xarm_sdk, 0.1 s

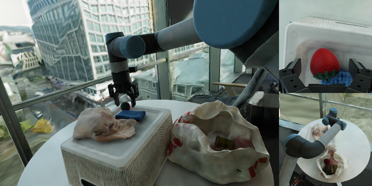R 796 121 187, 0 0 -100, -83 -56 0, 70. Camera 170 422 471, 81 -49 -33, -55 -82 -12
arm.set_servo_cartesian([795.7, 120.8, 187.5, -180.0, 0.2, -56.0])
arm.set_gripper_position(697)

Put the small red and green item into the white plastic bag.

arm.set_servo_cartesian([794.5, 121.0, 181.4, -180.2, 0.4, -56.0])
arm.set_gripper_position(695)
